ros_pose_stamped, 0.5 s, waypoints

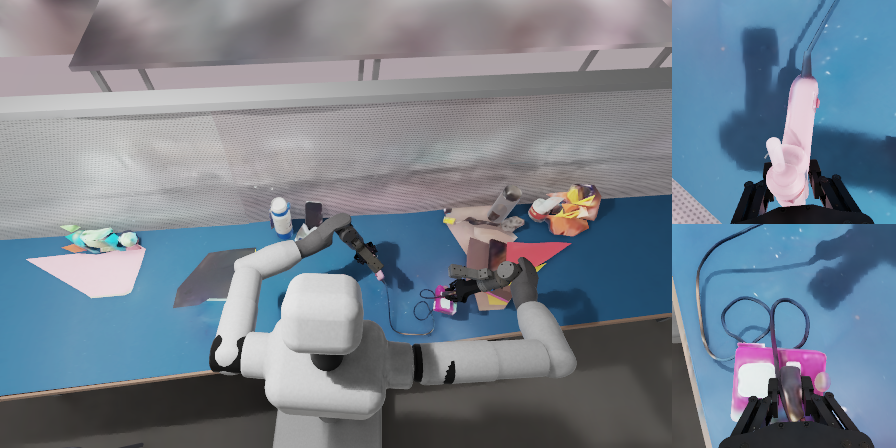R 324 -411 122, 3 56 -83, 100 -7 -1, 21. L 456 -128 115, 4 -43 -90, -61 70 -36, 33. Camera -181 -12 1388, 52 2 -85, 5 -100 1
right_pose: {position: {x: 0.3238, y: -0.4114, z: 0.1223}, orientation: {x: -0.700, y: -0.651, z: -0.209, w: 0.205}}
right_gripper: {position: 0.0214}
left_pose: {position: {x: 0.4558, y: -0.1278, z: 0.1147}, orientation: {x: 0.319, y: -0.921, z: 0.215, w: 0.052}}
left_gripper: {position: 0.0326}

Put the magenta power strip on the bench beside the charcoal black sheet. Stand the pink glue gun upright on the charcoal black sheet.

right_pose: {position: {x: 0.3482, y: -0.3688, z: 0.2604}, orientation: {x: -0.782, y: -0.509, z: -0.299, w: 0.201}}
right_gripper: {position: 0.0004}
left_pose: {position: {x: 0.4587, y: -0.0762, z: 0.2557}, orientation: {x: 0.309, y: -0.897, z: 0.311, w: 0.058}}
left_gripper: {position: 0.0000}
